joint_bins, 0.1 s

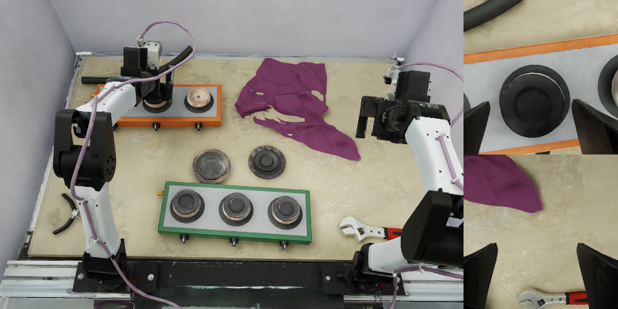R joints -8 82 68 -43 0 0, 337 -355 163, 54 -8 -84, -15 -99 0, 87. L joints -5 116 85 -11 1 1, 530 256 94, 73 -8 -68, -11 -99 0, 87. Camera -175 32 962, 49 -1 -87, 1 -100 1

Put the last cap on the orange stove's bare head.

128 128 128 128 128 128 254 128 126 135 119 131 130 255
